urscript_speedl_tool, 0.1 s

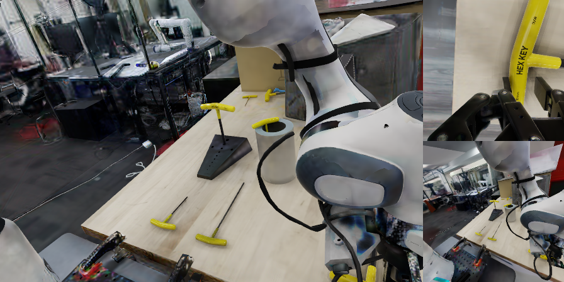R 205 487 292, 2 99 10, 37 -10 92, 34. Camera 505, -10 47 88, 98 20 0

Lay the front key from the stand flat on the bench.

speedl(in_tool([-0.001, 0.001, -0.076, 0.02, -0.02, 0.00]), a=5)
rq_move(159)
